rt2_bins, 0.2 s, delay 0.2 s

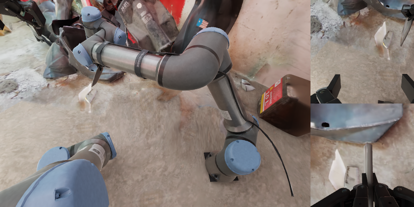R 531 291 184, 7 19 -98, -19 -96 -21, 7. L 324 388 513, 25 27 -93, 10 -96 -25, 87. Camera -110 6 749, 56 -5 -83, -4 -100 3

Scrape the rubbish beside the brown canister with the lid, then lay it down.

0 116 156 108 130 132 123 255 128 128 128 128 128 128 0
